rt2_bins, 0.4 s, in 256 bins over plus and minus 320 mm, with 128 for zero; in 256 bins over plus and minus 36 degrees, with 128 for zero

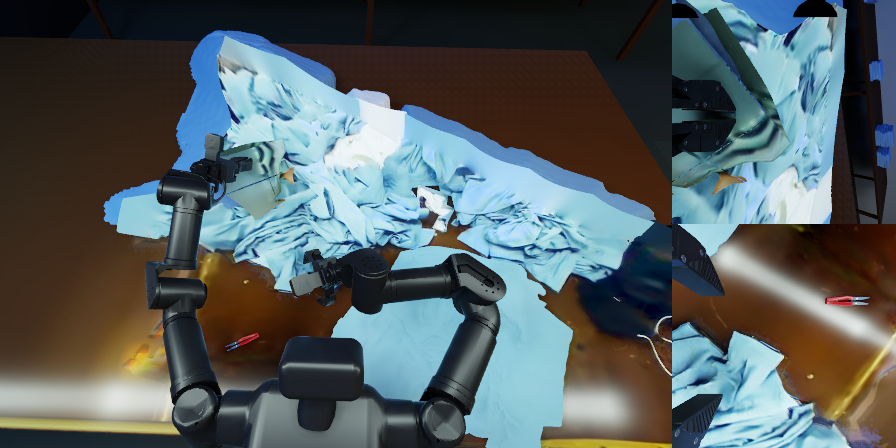R 404 49 155, 25 36 -90, 84 37 39, 108. L 785 291 266, 79 -27 -56, -33 -94 -2, 10. Camera -99 -34 1185, 57 1 -82, 3 -100 1

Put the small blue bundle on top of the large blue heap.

0 128 128 128 128 128 128 0 130 116 121 127 133 128 255
